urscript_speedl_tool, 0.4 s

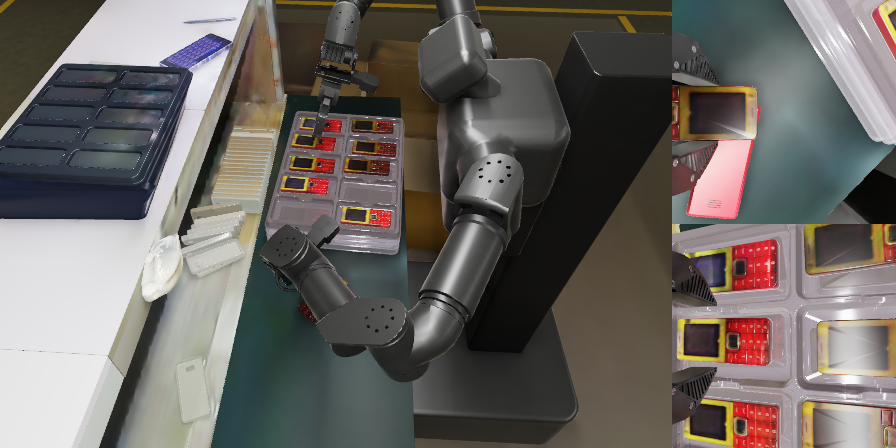R -52 907 1162, -25 97 5, -12 1 -99, 61. L -23 1000 648, 23 95 20, 72 -3 -69, 55. Camera 1032, 0 76 65, 100 0 0

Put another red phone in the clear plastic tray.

speedl(in_tool([0.000, 0.000, 0.000, 0.00, 0.00, 0.00]), a=5) # right
rq_move(113) # right
speedl(in_tool([0.031, 0.001, -0.094, 0.00, 0.00, -0.01]), a=5) # left
rq_move(165) # left
